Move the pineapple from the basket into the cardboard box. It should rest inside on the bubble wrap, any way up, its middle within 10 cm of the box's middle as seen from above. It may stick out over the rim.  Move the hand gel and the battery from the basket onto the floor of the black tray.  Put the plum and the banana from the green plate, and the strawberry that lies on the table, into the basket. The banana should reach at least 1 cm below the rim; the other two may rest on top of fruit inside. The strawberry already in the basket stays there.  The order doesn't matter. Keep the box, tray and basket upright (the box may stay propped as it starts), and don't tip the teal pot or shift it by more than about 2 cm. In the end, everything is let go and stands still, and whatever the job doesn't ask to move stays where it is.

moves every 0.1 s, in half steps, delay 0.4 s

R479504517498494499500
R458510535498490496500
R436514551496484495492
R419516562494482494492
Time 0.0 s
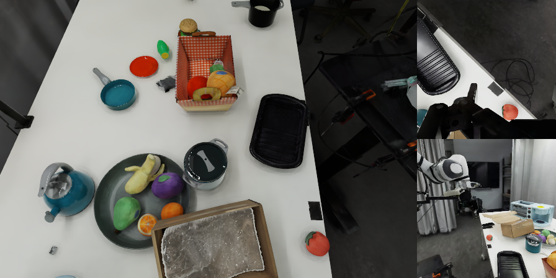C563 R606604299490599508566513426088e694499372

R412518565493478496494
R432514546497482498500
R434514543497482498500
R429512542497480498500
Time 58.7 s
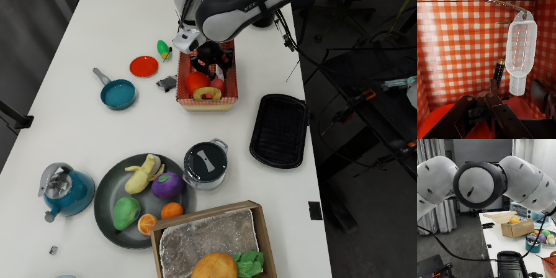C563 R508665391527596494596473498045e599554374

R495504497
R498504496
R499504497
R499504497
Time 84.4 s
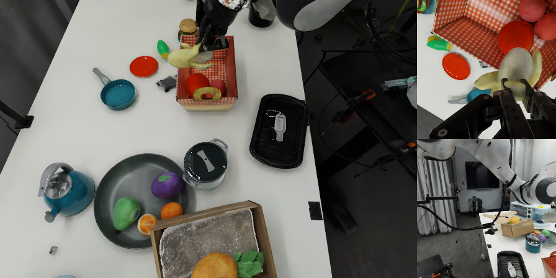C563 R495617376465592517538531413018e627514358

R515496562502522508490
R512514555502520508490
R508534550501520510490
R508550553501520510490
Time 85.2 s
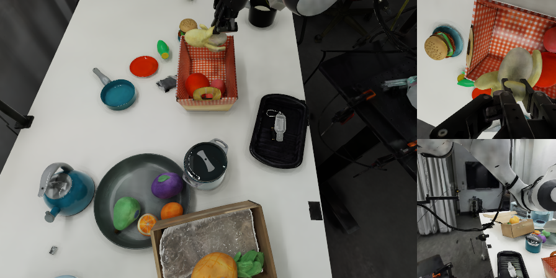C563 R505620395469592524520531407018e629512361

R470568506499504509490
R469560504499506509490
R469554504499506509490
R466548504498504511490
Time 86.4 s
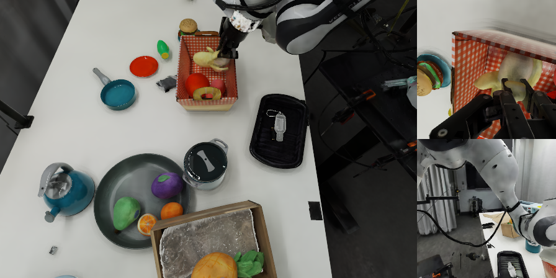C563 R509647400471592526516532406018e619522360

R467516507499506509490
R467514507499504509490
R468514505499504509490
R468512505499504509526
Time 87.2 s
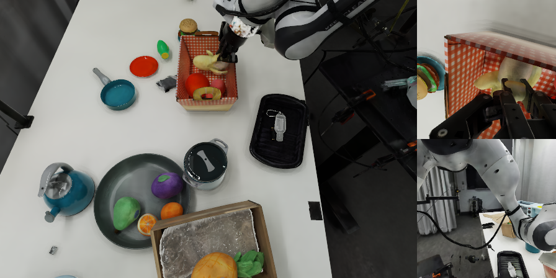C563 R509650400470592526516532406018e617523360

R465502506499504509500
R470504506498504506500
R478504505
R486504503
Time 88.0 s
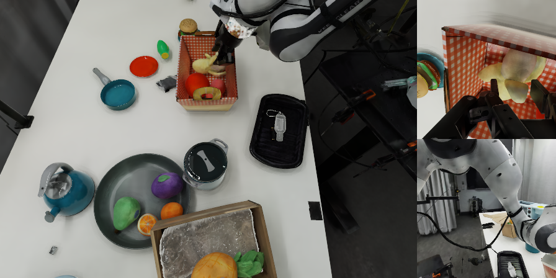C563 R505652400468591526513532406044e615526360

R504498498
R506498499
R506496499
R506496499
R506496499
R506496499
R506498499
R506498499
R506498499
R506498499
R506498499
R506500499
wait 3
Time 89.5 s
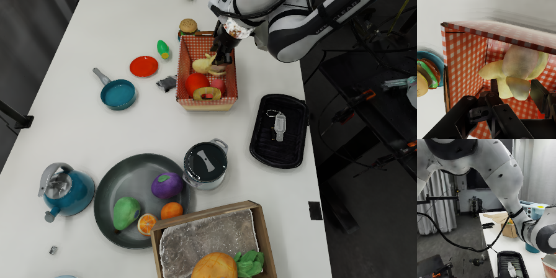C563 R504652400467591526512532406044e614526360

hold
hold
R506472494
R515444488
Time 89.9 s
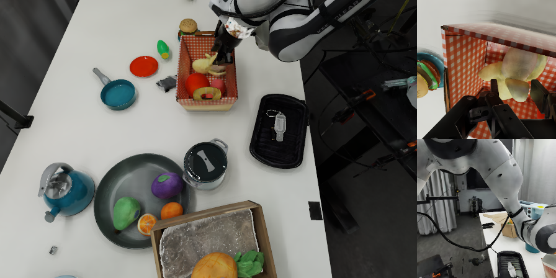C563 R505652400468591526512531406044e615526360

R521402475494498498506
R526370464488496497506
R519384445486494493506
R510412426486494493500
R502448413486494493500
R499480432490494493500
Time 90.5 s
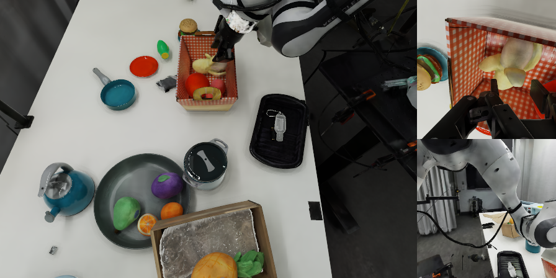C563 R505644398466591524511530405046e618522360

R492500432492496495506
R483506431493496493506
R474506419492498495505
R473504432494498494500
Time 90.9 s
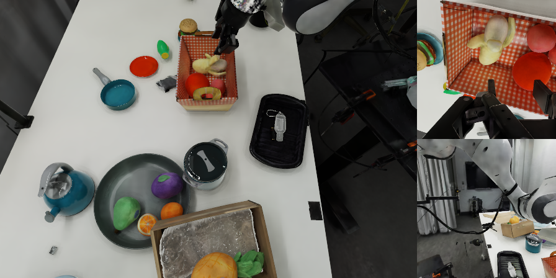C563 R505630389466593518513523404050e627514362

R468504429493500496500
R464508427493500496500
R458512418492502495500
R462514434493502496500
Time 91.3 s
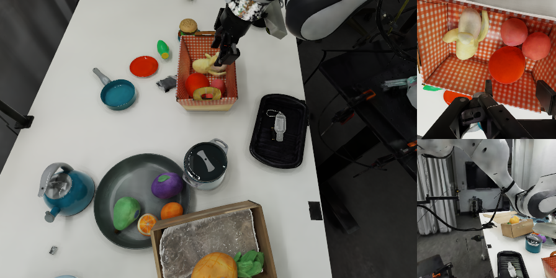C563 R505629376468594511516517403056e628513361

R459514431493502496506
R458516425493502496506
R455514416492502495506
R459514431493502496500
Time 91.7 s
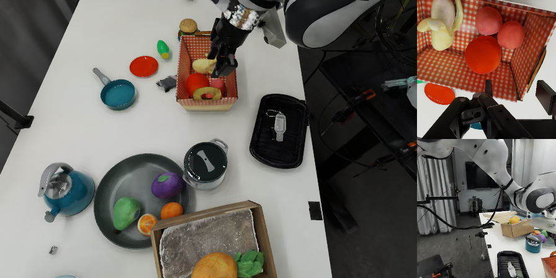C563 R503628366468595507518513403056e627514359

R459514428493502496500
R458516425493502496500
R456516414492502495500
R460516429493502496500
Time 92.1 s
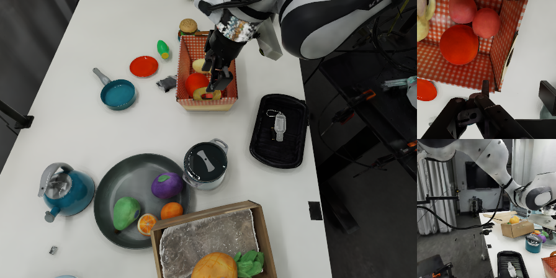C563 R499628353469595502519508402063e625516356

R461516424493502496505
R459518421492502495505
R457516412492502495505
R459516428493502496500
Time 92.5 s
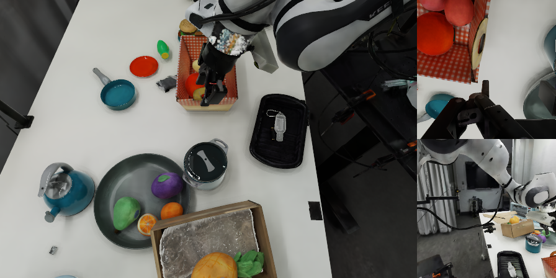C563 R495628342470595497520504402063e622519354

R458518425493502496500
R457520419492502495500
R456520409492502495500
R460520426494502494500
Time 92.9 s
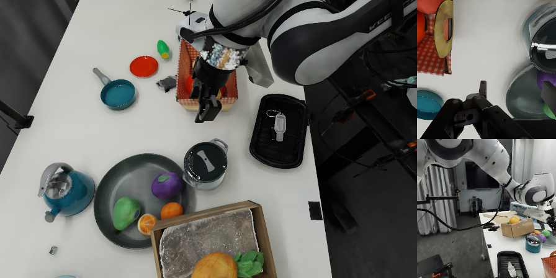C563 R493628332470595493521500402068e620522352

R458526425493502496506
R459530428493502496506
R459534431493502496500
R460534436493502496500
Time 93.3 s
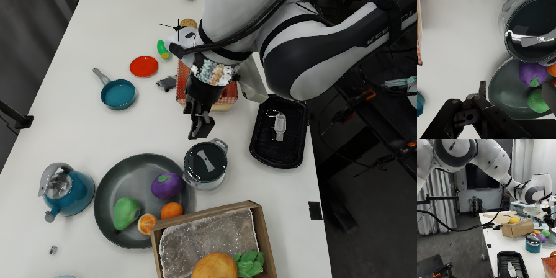C563 R489627319472595488522494403068e616526349

R466532447495502497500
R470534459
R473536468
R476536475
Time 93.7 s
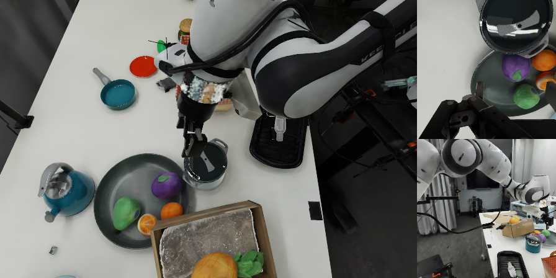C563 R485629309472595484522491403075e613531347

R478536479
R481536481
R481534481
R483534482501502496500
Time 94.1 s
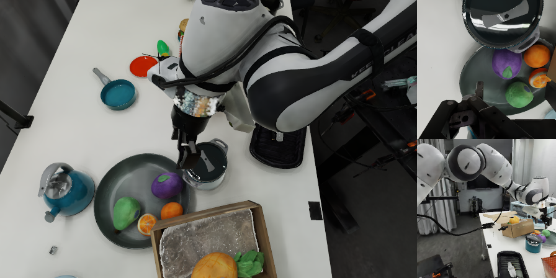C563 R483631304472595483523489403075e610536345

R485530483
R487526487
R489522488
R489518491
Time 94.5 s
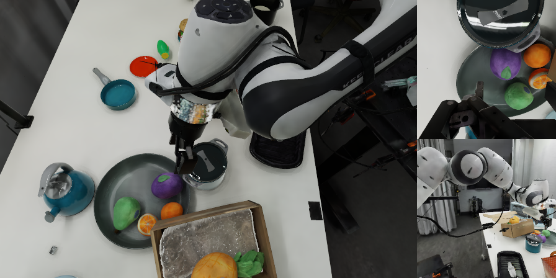C563 R481634302472595482522488403075e609539344

R492518490
R494518491
R491516492
R492510495
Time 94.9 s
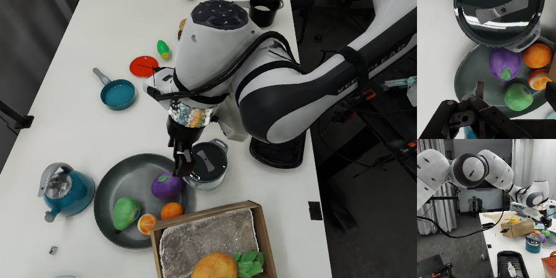C563 R481635301473595482523488403075e608541344

R493504500
R495498504
R498496503
R501494503
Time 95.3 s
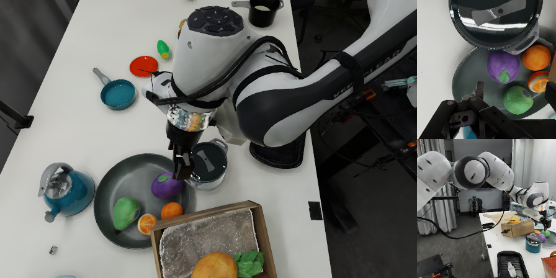C563 R480637300474595482522488403075e607543343

R503496502
R503500502
R503500502
R503500502
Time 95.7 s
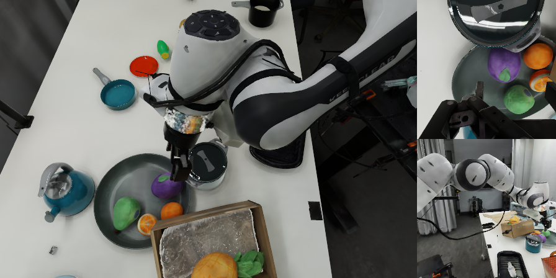C563 R479638300474595483521488403075e606544343

R504500501
R504500501
R504500501
R504500501
R504500501
R504500501
R504500501
R504500501
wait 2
R502496501
R502496501
hold
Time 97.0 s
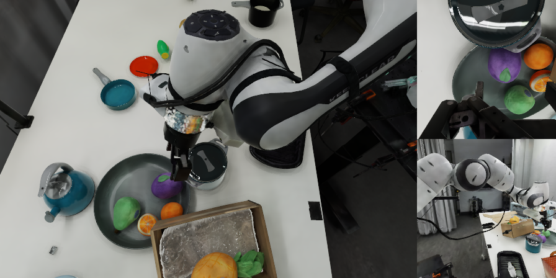C563 R479638300474595483521488403075e606544343

hold
hold
hold
hold
hold
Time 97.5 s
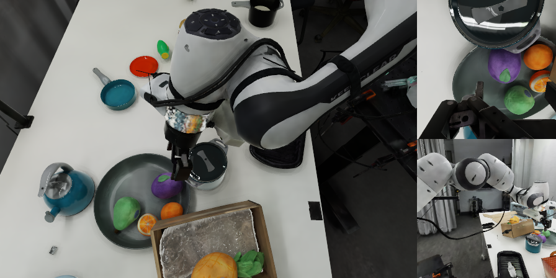C563 R480638300474595483521488403075e607544343

R490528493
R482556488
R473582483
R464594479
R458584477
R455572478497500505500
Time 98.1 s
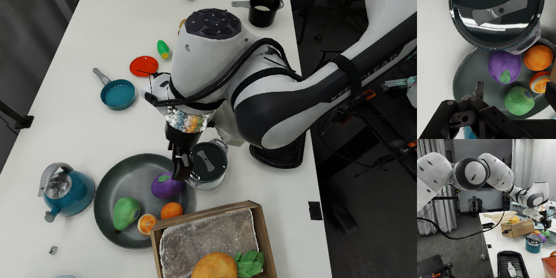C563 R480638301475595483521488403075e606544343

R455558478497500505500
R457548479496500507500
R460538484497502505500
R464534486497502505500
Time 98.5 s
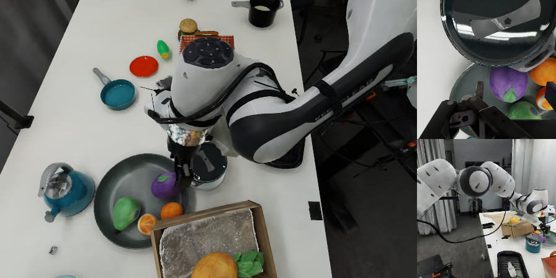C563 R480650300477596484521489403075e604551341

R465530487
R470528488
R472528489
R475528491
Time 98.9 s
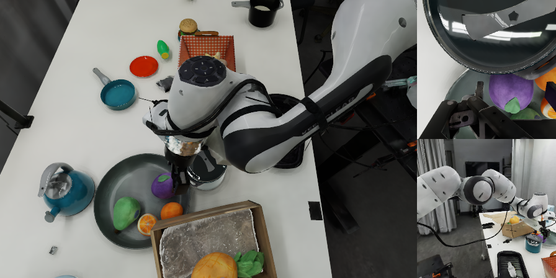C563 R478656298476596484522489403075e602558341

R475528491
R478524493
R480518494
R483512496
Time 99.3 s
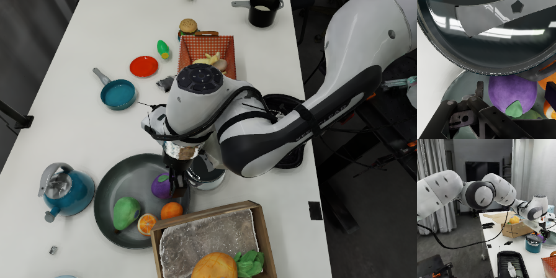C563 R476659297475595483521489403075e601563340

R483510496
R486508496
R488508497
R487506498
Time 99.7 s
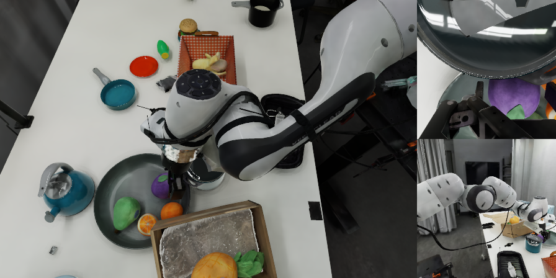C563 R475661296474595483522489403075e600566340

R487498498
R485488497
R488484500
R493486500
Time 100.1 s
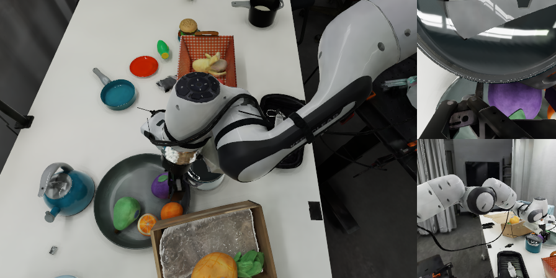C563 R475663296475595483521488403075e600568340

R497492501
hold
R504502501
R504504501
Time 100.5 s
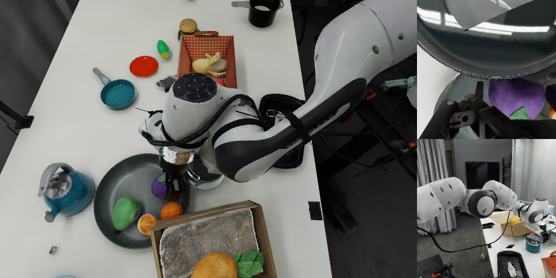C563 R473663296474595482521488403075e600571340

R504502501
hold
hold
hold
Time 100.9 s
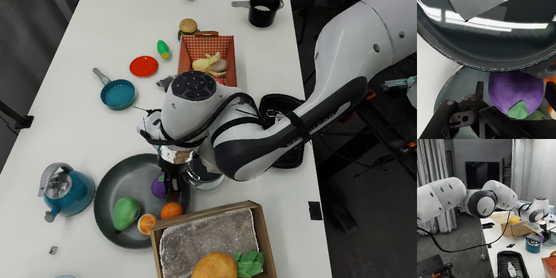C563 R472662296474595482521488403075e600571341

hold
R502500501500500500460
R502500501500500500460
R502498501500500500460
R502498501500500500460
R502498501500500500460
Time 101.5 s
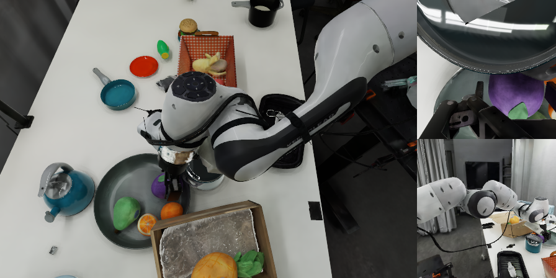C563 R473663296474595482521488403073e600571341

R502498501500500500460
R502498501500500500460
hold
hold
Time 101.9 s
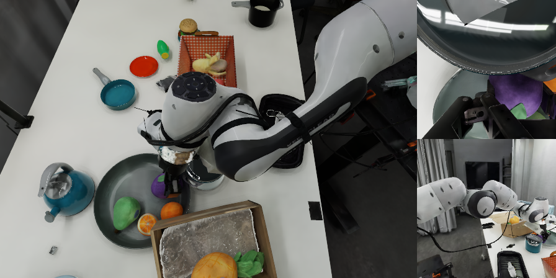C563 R473663296474595482521488403052e600571341

hold
hold
R485478497496500509490
R472456496494500517490
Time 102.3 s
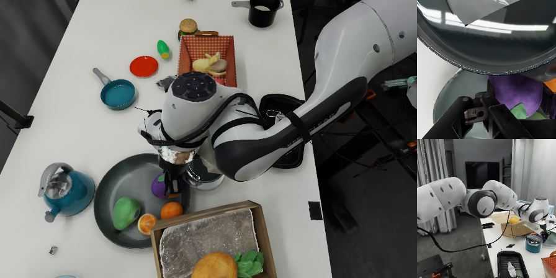C563 R473663296474595482521488403052e600571341

R468418494492500519490
R473386494494498517490
R484362495495496511490
R495352497497496505490
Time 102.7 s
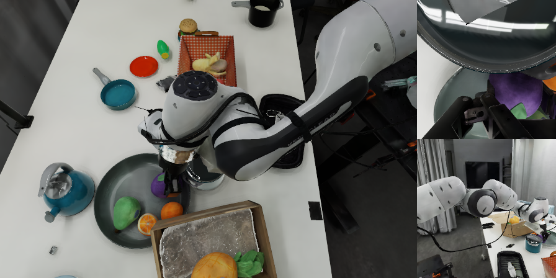C563 R472661296472594482521488403052e600569341

R503374499
R511400502
R512446503501496496490
R511478505502496494490
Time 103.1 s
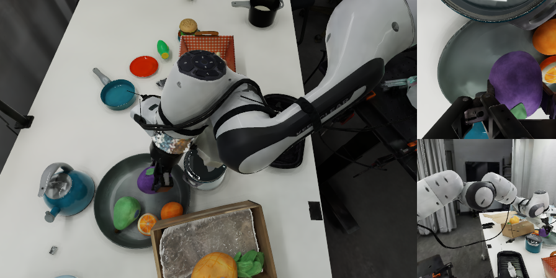C563 R467649295464591480521487403052e601563341

R509500504502496494490
R507508504
R503506502
R501502503
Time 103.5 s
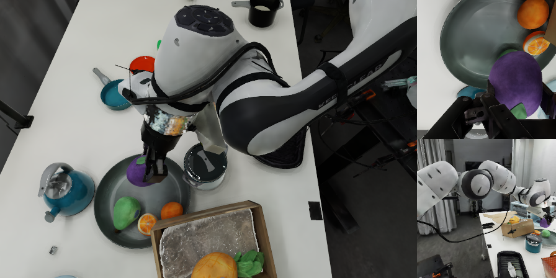C563 R467630294462590479522486403052e603552342

hold
R497496501
R495494497
R495496497
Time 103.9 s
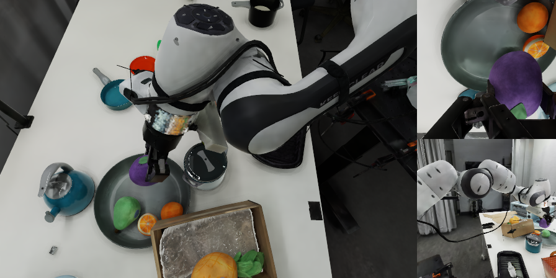C563 R468631295464591479522486403052e604552342

R495498497
R497502498
R497504498
R496506499
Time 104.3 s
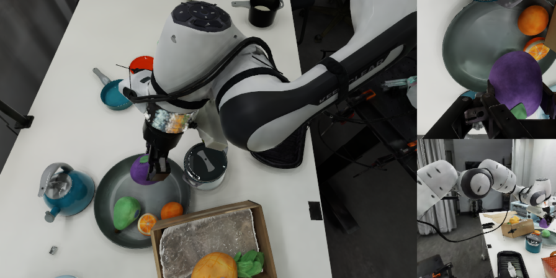C563 R468630295465591479523486404052e603552342

R496504499
R496504499
hold
hold
hold
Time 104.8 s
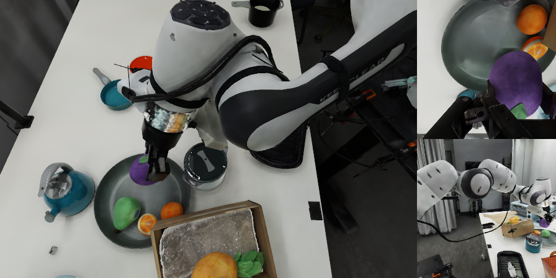C563 R468630295465591479523486404052e603552342

hold
hold
hold
hold
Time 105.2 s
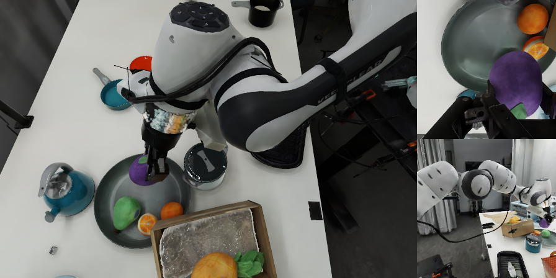C563 R468631295465591479523486404052e603553342

hold
R511492527501504498490
R521482552502508497490
R534476577503510495490
R544468593504512493490
R554464600503514492490
R552470577503510495490
R558476576502510494490
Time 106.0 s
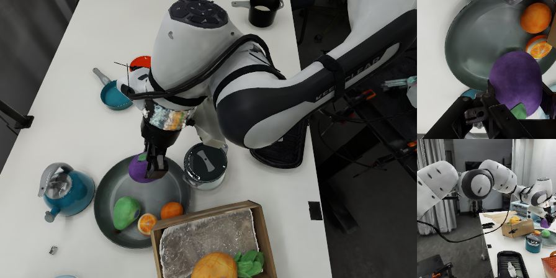C563 R467630298465591479522486403052e603552343

R561480578502510494490
R563482586502512494490
R554484571502510497490
R556484575502510497490
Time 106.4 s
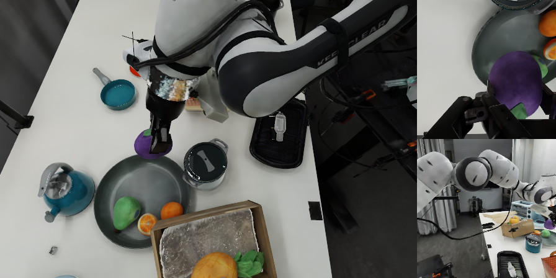C563 R470626310467593482516487402052e606543348

R557486578502510497490
R560488587501512496490
R551488572501510498490
R554490575499510497490
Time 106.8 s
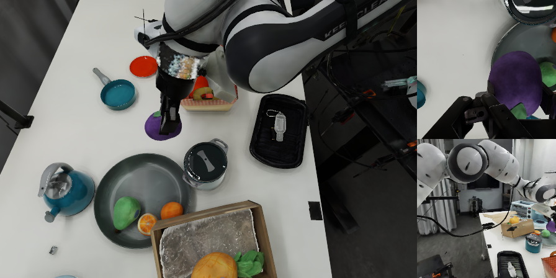C563 R475624321469594485512488401052e609536351

R557490578499510497490
R561492585499512497490
R553492568498510499490
R554492571498510499490
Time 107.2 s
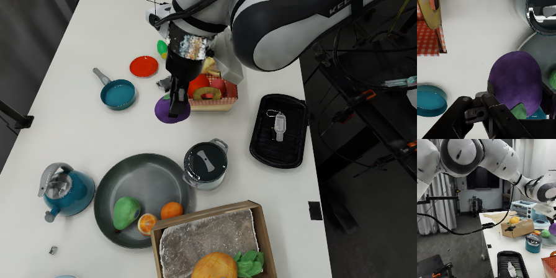C563 R480623332472595488507489401052e612530354

R555492574498510499490
R558494583499510497490
R552494567498510499490
R553494568498510499490
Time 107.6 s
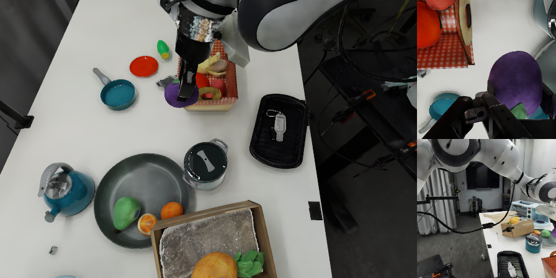C563 R484623343474596490502491400052e615526357

R557492570498510499490
R560492580499512497490
R551492564498510499490
R555492567498510499490
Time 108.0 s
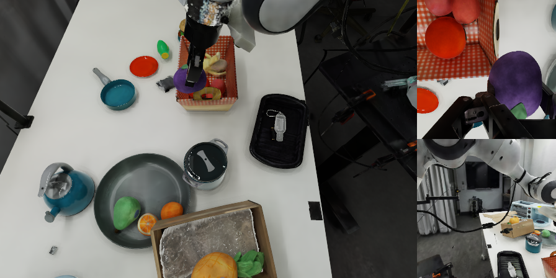C563 R489623354476597493497492400052e617523360

R557494570499510497490
R563496579498510496490
R554494564498508496490
R556504565498510496490
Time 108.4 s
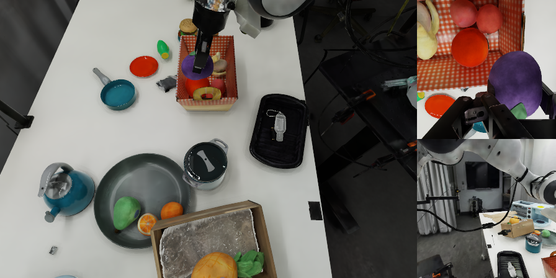C563 R494623365478597495492493401052e620520363

R557512566499512494490
R562522574500512493490
R552516555499510494490
R543536537498506496490
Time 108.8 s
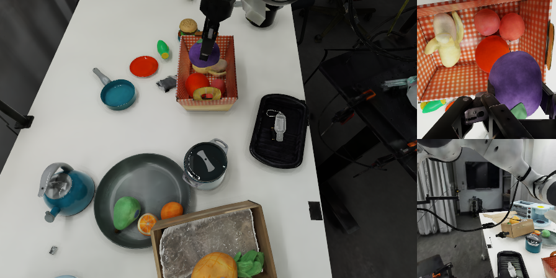C563 R498623376479598497488494401051e622518366

R532558521
R525576514
R513566509
R506566506497502505490
